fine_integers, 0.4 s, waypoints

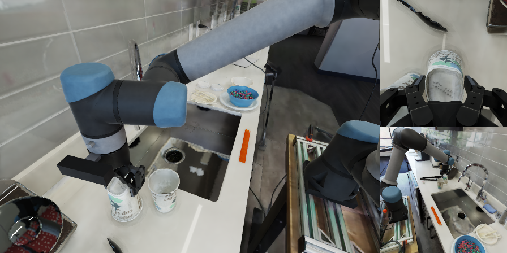R 552 358 121, -1 0 -100, 99 15 -1, 61. Camera 306 551 532, 28 -74 -61, -92 -39 5
55185,35790,12076,-20389,-23790,151,6115

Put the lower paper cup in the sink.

56101,23126,12656,-20404,-23810,80,6100
